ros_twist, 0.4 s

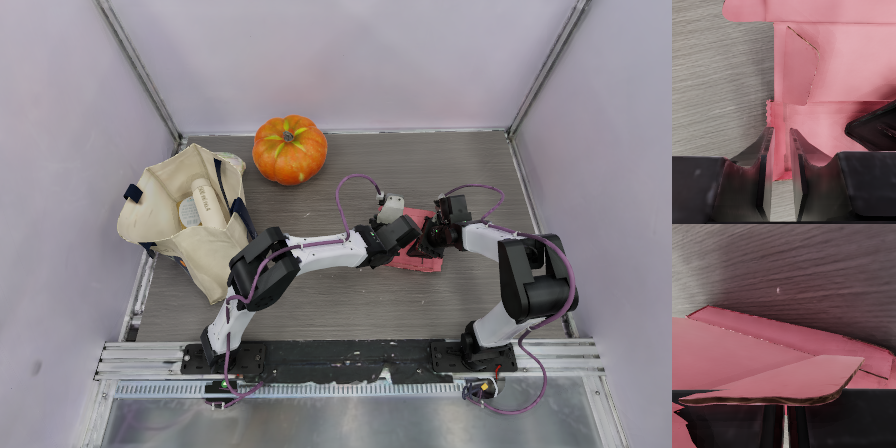R 286 -188 17, 36 41 -84, -22 -84 -50, 0. L 299 -108 59, 71 -17 -68, -19 -98 5, 14. Camera -168 12 962, 50 1 -87, -1 -100 -2

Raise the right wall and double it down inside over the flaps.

right_twist: {linear: {x: 0.001, y: 0.000, z: 0.000}, angular: {x: 0.00, y: 0.00, z: 0.00}}
right_gripper: {position: 0.000}
left_twist: {linear: {x: -0.009, y: 0.008, z: 0.014}, angular: {x: 0.18, y: 0.10, z: 0.00}}
left_gripper: {position: 0.040}
